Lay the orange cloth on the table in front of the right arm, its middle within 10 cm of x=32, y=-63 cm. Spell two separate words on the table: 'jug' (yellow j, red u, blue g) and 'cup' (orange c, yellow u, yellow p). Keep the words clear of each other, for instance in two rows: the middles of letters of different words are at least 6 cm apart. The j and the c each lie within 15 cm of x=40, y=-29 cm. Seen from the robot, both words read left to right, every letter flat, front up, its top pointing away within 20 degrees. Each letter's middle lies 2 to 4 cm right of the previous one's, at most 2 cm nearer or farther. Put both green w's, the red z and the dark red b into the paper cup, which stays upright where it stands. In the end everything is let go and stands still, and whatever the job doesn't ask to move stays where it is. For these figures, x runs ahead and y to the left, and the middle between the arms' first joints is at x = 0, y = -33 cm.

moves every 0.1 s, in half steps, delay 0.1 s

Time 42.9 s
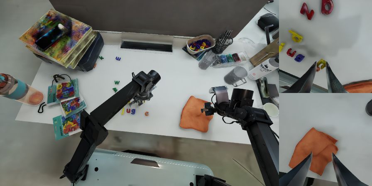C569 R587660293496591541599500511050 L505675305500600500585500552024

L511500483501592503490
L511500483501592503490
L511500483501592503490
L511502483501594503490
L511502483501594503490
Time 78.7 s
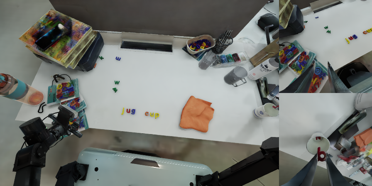C569 R668653288516598514570479568021 L428653282533566568584512448032

R494512500
R494512498
R494510498
R496504499
hold
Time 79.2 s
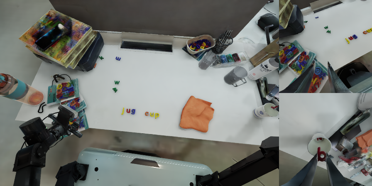C569 R667655288514598513570481569021 L428653282533566568584512448032

hold
hold
R499512502499500502490
R499526502496500505490
R500552504493500508490
R501576503489500511490
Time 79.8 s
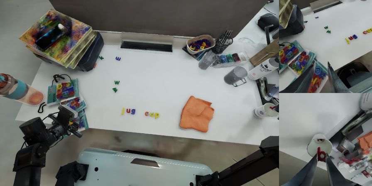C569 R667659288511599511570484569021 L428653282533566568584512448032

R501568503492500510490
R503550503495500507490
R503524503499500504514
R501512503499500502506
hold
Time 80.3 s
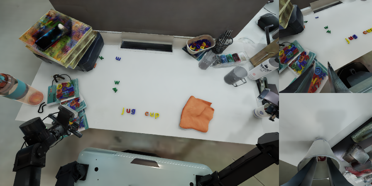C569 R667669289506600506571491570026 L428653282533566568584512448032

hold
hold
hold
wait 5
R501480498503500497500
R499458497505500493500
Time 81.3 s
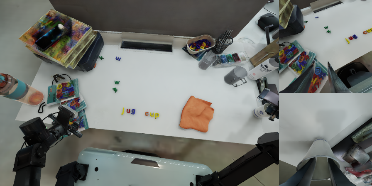C569 R667669288506600506571492570027 L428653282533566568584512448032

R484416502513500488500
R471388504517500483500
R428414515516498491500
R390456524512496502500
R368490531509494510500
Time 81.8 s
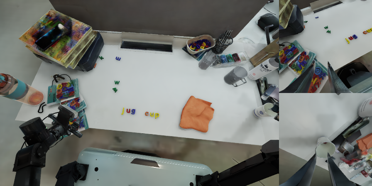C569 R653653289510598514568483571027 L428653282533566568584512448032

R368494531508496512500
R371494530508498512500
R370494527508500512500
R370494527510500512500
R367494528510498512500
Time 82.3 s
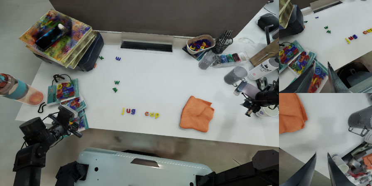C569 R620652295499598519566487574027 L428653282533566568584512448032

R367496528508498514500
R367496528508500514500
R367496528508500514500
R367496528509500514500
R365500527509500516504
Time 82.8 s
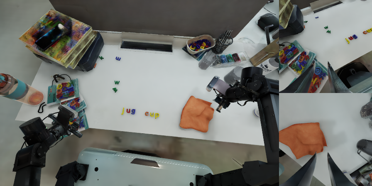C569 R590653301489597522564490576027 L428653282533566568584512448032

R367502528509500516500
R367510528509500516500
R367516528509500516500
R366518530509498516500
R368522531509498516500
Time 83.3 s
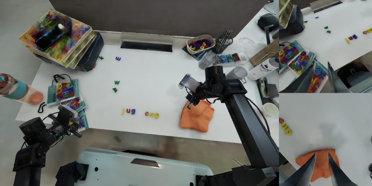C569 R557655306477594526562494578030 L428653282533566568584512448032

R368524531509500516500
R366522530509500516500
R366520532509500516500
R365518534511498517500
R365516534511498517500
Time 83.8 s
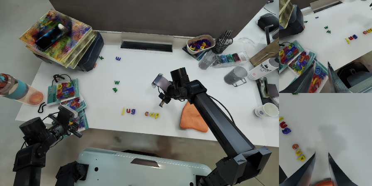C569 R525663311466590528559497581030 L428653282533566568584512448032

R365516534511498517500
R363516533511500517505
R365516534511500517505
R367514534511500517500
R369514535511500517500
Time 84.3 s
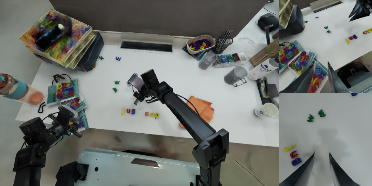C569 R492669317454583531555500583035 L428653282533566568584512448032

R372516532511500515500
R377520530510500512500
R412518524508502507500
R446516518503504503500
R478504513
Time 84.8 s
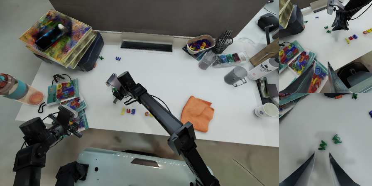C569 R464676321446577533553500585035 L428653282533566568584512448032

R496496511
R503492510
R502492511504504501500
R503494510
R501494509
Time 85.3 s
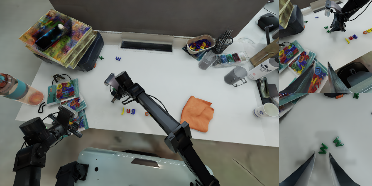C569 R463677322447578534554501584035 L428653282533566568584512448032

R499492508
R500492506
R500494504
R501496503
hold
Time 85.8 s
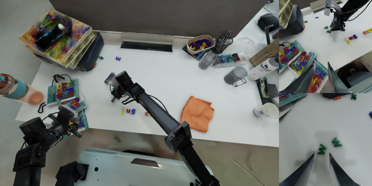C569 R463676323447577535555500584035 L428653282533566568584512448032

hold
hold
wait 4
R492518505
R486534509502498501500
R484548507
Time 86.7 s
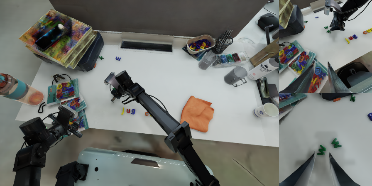C569 R462676324446576536555500584035 L428653282533566568584512448032

R488550504
R490528503
R496514500
R499512497499498497465
R499510497499498497465
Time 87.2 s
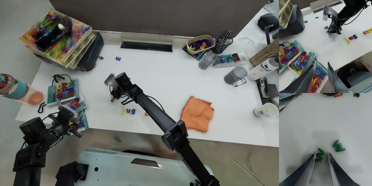C569 R461682326445576536555499584029 L428653282533566568584512448032

R500510496497498497478
R500512496497498497478
R505496491498498499478
R511480487
R514466486
